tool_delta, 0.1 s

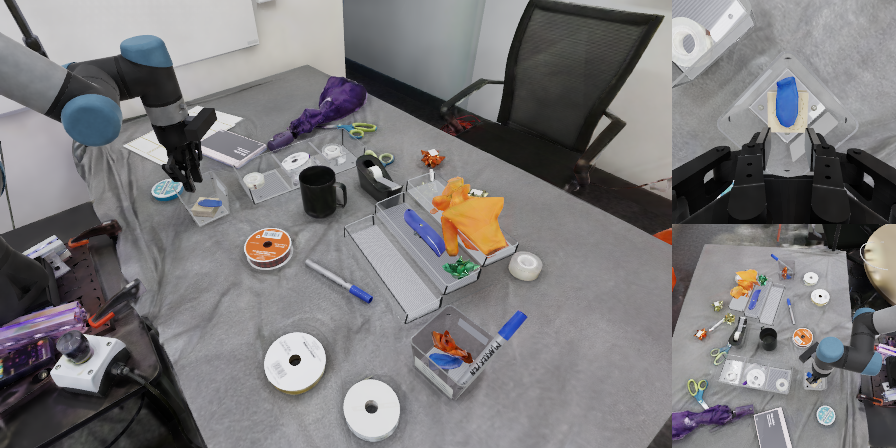R -357 505 718, -1 100 0, -16 0 -99, 31. Camera 604, -4 68 74, 100 6 0

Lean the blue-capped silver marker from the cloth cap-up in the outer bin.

R501499490500500500496
